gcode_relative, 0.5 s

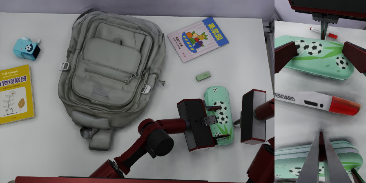R 311 -356 21, 3 9 -100, -99 14 -2, 0. L 307 -282 57, 20 -87 -45, -97 -23 0, 92. Camera 73 -7 969, 35 1 -94, 3 -100 0

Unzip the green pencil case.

T1 G91 G1 X-18.4 Y-4.4 Z0.2
T2 G91 G1 X1.8 Y-1.2 Z5.4 A0.0 B0.0 C0.0 S91.7
